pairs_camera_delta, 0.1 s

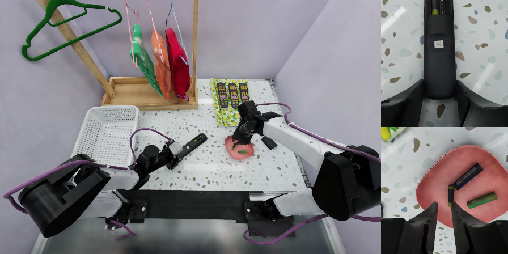R 232 66 700, 6 21 98, 86 49 -16, 19. L -60 139 702, 71 -25 65, 60 71 -38, 47. Camera 703, 0 -47 -88

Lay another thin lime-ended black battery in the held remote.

R: position x=-1 y=+13 z=+12 rotation rx=-2.9 ry=+1.1 rz=-0.6 grip=-1 | L: position x=+0 y=+0 z=+0 grip=-46
